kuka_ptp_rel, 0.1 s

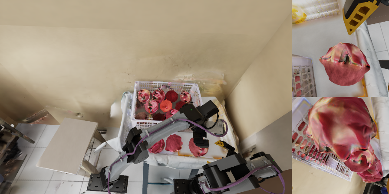R joints -74 78 50 -89 -45 21, 146 -315 146, 58 51 -63, -81 42 -41, 92. L joints -61 127 134 -67 16 35, 213 -258 224, -2 -56 -83, -98 16 -9, 93. Camera -93 40 885, 62 2 -78, 5 -100 2

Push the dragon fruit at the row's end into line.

R: PTP_REL {A1 0.02, A2 -0.02, A3 -0.16, A4 0.08, A5 -0.18, A6 -0.04}
R: GRIP(93.0)
L: PTP_REL {A1 -0.07, A2 -0.23, A3 -0.19, A4 0.92, A5 0.27, A6 0.13}
